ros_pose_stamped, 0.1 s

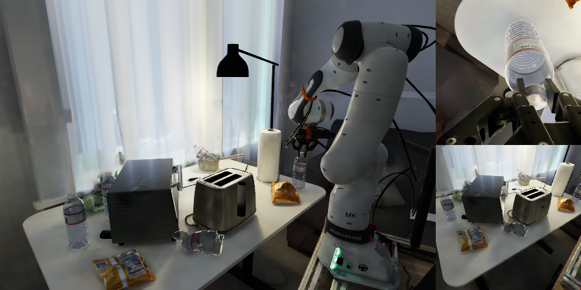R 269 -452 189, 14 -22 -97, 87 49 1, 26. Camera -53 797 567, 53 -80 -26, -83 -55 0
pose: {position: {x: 0.2691, y: -0.4521, z: 0.1886}, orientation: {x: 0.502, y: 0.855, z: -0.059, w: 0.116}}
gripper: {position: 0.0262}

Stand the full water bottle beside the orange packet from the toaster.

pose: {position: {x: 0.2717, y: -0.4586, z: 0.1866}, orientation: {x: 0.499, y: 0.857, z: -0.066, w: 0.112}}
gripper: {position: 0.0003}
